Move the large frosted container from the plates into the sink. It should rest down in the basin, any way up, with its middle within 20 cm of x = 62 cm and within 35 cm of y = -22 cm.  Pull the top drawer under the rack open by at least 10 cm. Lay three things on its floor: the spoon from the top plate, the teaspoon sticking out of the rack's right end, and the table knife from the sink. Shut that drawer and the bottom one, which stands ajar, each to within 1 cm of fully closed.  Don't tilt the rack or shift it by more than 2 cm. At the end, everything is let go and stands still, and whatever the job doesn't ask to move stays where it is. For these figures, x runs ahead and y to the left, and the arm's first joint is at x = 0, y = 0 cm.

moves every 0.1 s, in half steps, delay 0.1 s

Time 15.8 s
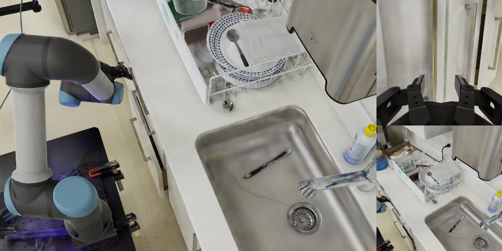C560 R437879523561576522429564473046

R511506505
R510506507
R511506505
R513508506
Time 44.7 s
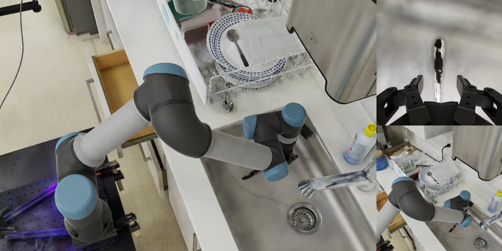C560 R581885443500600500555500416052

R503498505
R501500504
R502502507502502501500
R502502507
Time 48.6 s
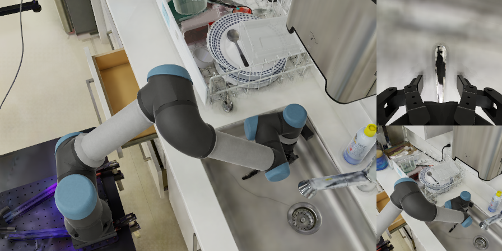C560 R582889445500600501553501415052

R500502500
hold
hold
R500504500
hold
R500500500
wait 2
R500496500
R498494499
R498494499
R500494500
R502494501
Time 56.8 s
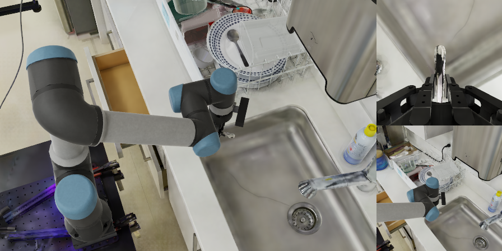C560 R523839443500600500475500403014

R476502504500512500490
R476500504500512500490
R476502506500514500490
R467502507500518500490
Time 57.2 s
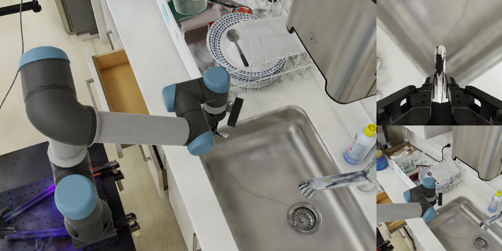C560 R518839444500600500467500406014

R466502509500516500490
R467500507500516500490
R473500507500512500490
R473500507500514500490
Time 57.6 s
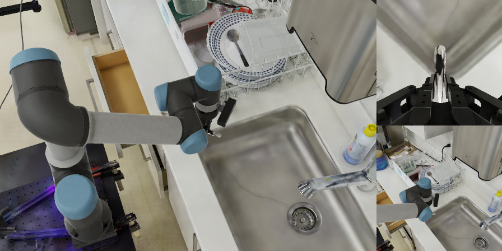C560 R512839445500600500457500410014

R471502508500514500490
R468502510500516500490
R468502510500514500490
R468500510500514500490
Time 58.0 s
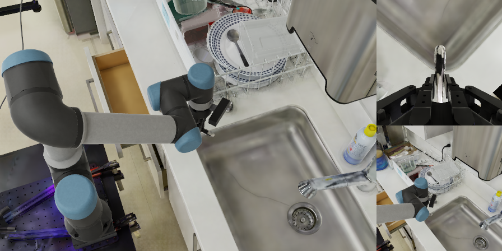C560 R506839447500600500448500414014

R466502509500514500490
R478502506500510500490
R478502506499510502490
R477502508500510500490
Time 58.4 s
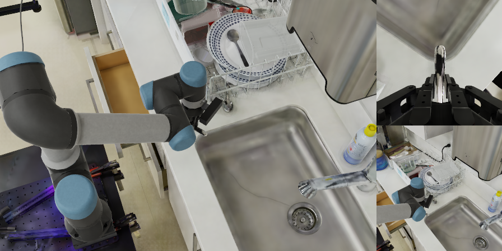C560 R502839449500600500442500418014

R468502512502514501490
R467502514502512501490
R470500512501514502490
R470502512499512502490
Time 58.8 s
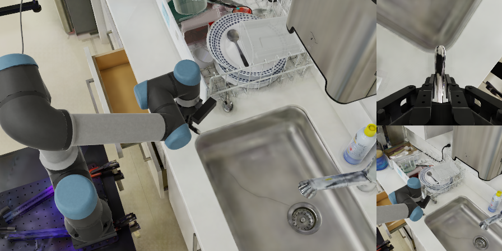C560 R496839451499600501436500423014

R470502510500512500490
R468502512500512500490
R469502514500512500490
R469502514500512500490
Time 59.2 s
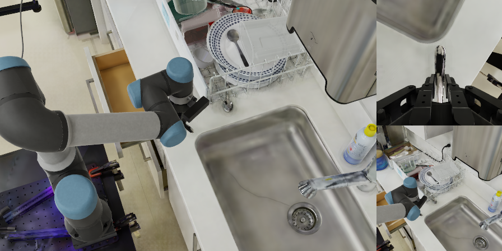C560 R492839453499600501431500428014

R469502514500510500490
R469502514500512500490
R469502514499512502490
R469502514499512502490
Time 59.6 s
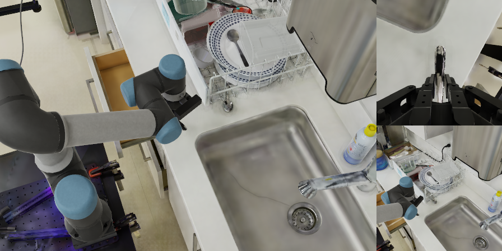C560 R486839456499600501425500434014

R472502513502510501490
R472502513502510501490
R471502515502510501490
R470502517500510500490
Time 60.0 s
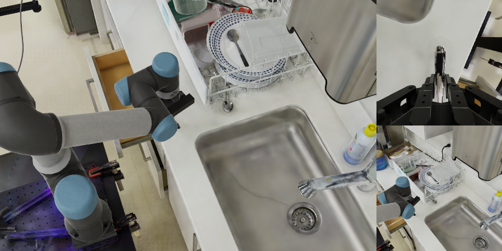C560 R481839458499600502421501438014

R470504517500510500490
R471504515500510500490
R471502515499510502490
R469502516500510500490
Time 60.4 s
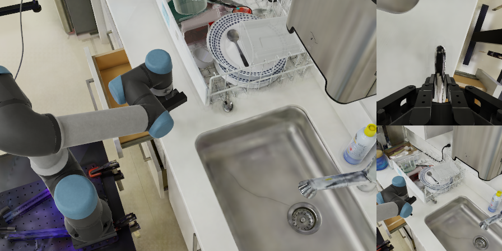C560 R475839461499600502417500444014

R470502517500510500490
R470502517502510501490
R473500515502510501490
R471502515502510501490
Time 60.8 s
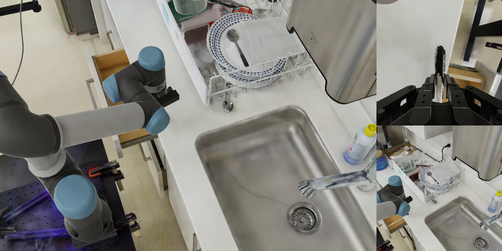C560 R470839464499600503414501449014

R471502515500510500490
R470502517499510502490
R470502517499510502490
R470502517500510500490
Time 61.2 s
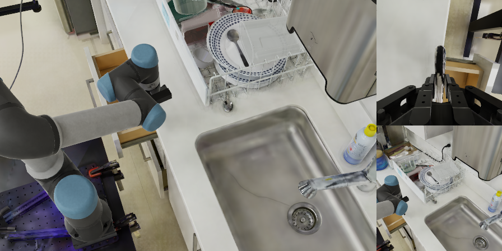C560 R465839467499600503411500455014

R473502515500510500490
R473502515500510500490
R473502515500510500490
R470502517500510500490
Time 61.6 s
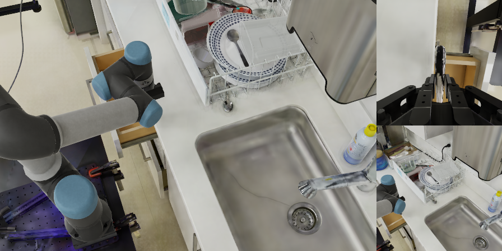C560 R460839470499600503408500460014

R470502517502510501490
R470504517502510501490
R472502517500510500490
R470502517499510502490
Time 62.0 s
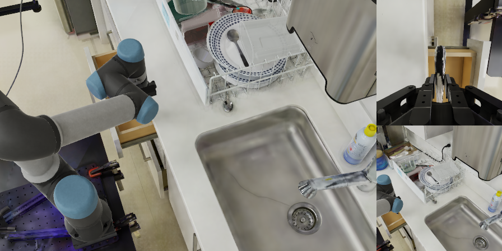C560 R454839473499600504406501466014

R473502515499510502490
R473504515500510500490
R472504517500510500490
R472504517500510500490
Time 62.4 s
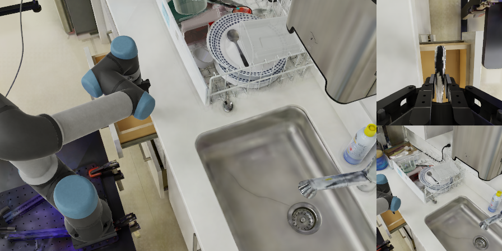C560 R449839476499600504404500472014

R472504517502510501490
R474504518500510500490
R474504520500510500490
R479504515500508500490
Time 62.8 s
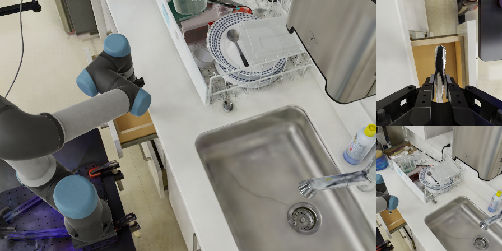C560 R445840478499600504402500478014

R480508513502508501490
R480512513502508501490
R475516516499510502490
R483514510500506500490
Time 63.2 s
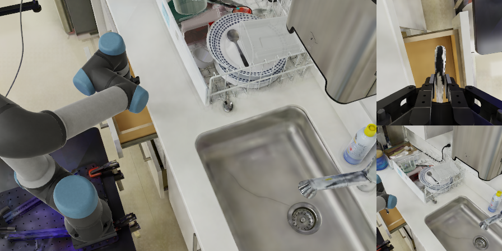C560 R440841481499600505401500484014

R487518509500506500490
R490524507
R485530510499506502490
R488522505
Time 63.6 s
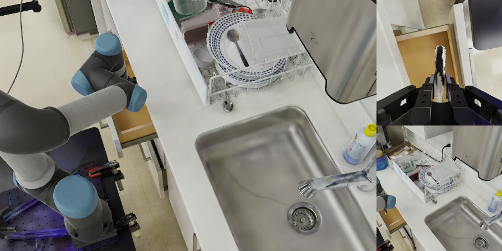C560 R438845483499600506401500487014

R493524502
R498530501
R497538503498502499490
R497538503
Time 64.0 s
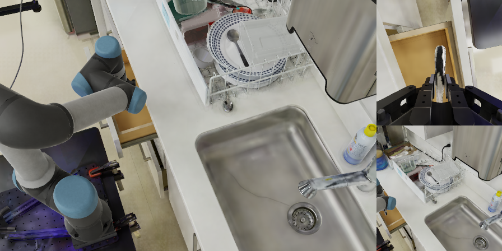C560 R437849484499600506401500488014

R498528501
R498530499
R501532498500502500490
R501538498
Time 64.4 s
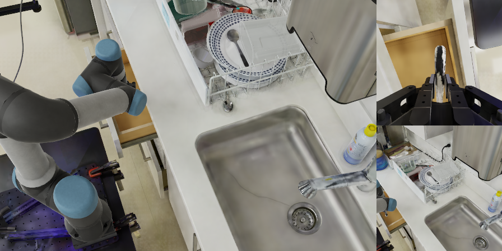C560 R437854484499600505401500489014

R502538499
R502538499500502500490
R502538499
R502538499500504500490
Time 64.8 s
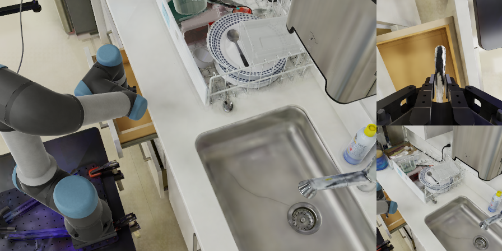C560 R437859484500600506401500490014

R504536499
R506536500499510502490
R508536500500516500490
R508536500500522500490
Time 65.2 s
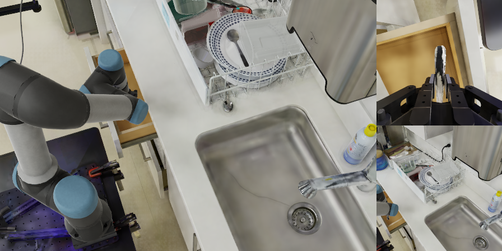C560 R437866484500600506400500495014

R509538498500522500490
R506528500499516502490
R508528500500522500490
R510528501500528500490
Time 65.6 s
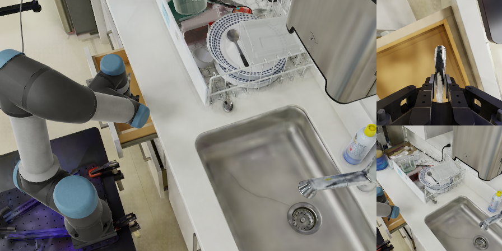C560 R438870485500600506400500506014

R512532501500532500490
R510532501500530500490
R510532501502532501490
R511530499502530501490
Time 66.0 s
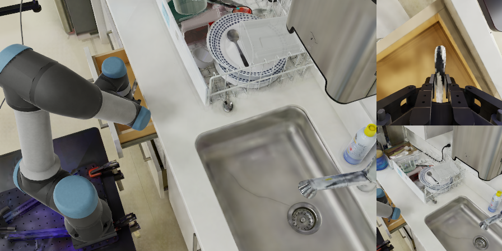C560 R440875485502600507403500524014

R511528499500530500490
R510528501500528500490
R512530501500530500490
R508520500500518500490
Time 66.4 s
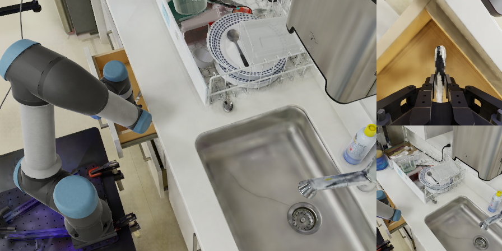C560 R442880486503600507410500543014

R506520500498512499490
R506518500498508501490
R506522502498510501490
R504518499498510501490
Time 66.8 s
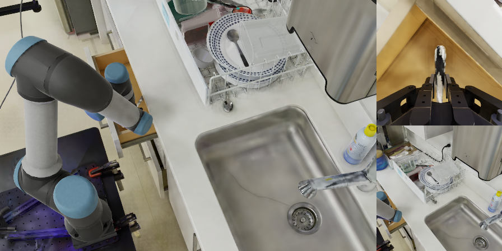C560 R442883486503600506413500549014

R504518501498510501490
R504518501498508501490
R506516502498506501490
R504514499498506501490
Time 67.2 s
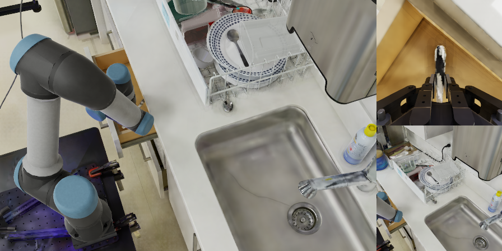C560 R442886486503600505415500553014

R504512501498506501490
R504512501498506501490
R504510501
R504510499
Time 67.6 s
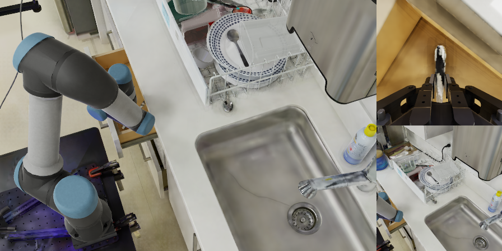C560 R443887486502600503417500556014

R502510499
R504510499498502501490
R502508499
R502508499
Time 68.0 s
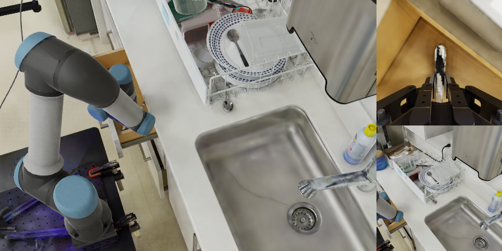C560 R443888486502600502417500556014

R502508499
R502510499498500501490
R502510499
R502510499
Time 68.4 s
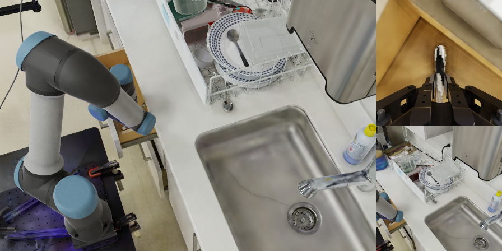C560 R443890486501600502417500556014

R502508499498502501490
R502508499
R502508499
R502508499
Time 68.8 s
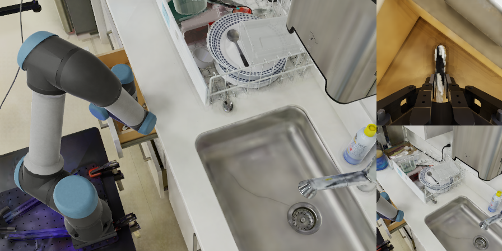C560 R443890486501600501418500557014

R502506499498500501515
R502506499498500501515
R504504499498500501515
R502504499500500500507
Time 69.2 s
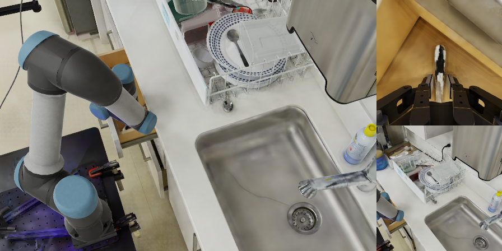C560 R443891486500600500418500557029

hold
hold
hold
hold
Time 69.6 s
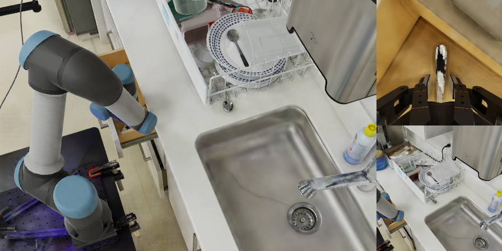C560 R443891486500600500418500557030

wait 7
R502490501503510497500
R503480503506518493500
R505466504511530489500
R505460504514536487500
R503450503516540486500
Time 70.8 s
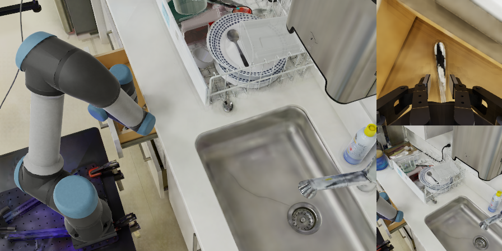C560 R444888486505600504425501567030

R503444503516540486500
R501414502513532485500
R499388502510526486500
R498366501507520490500
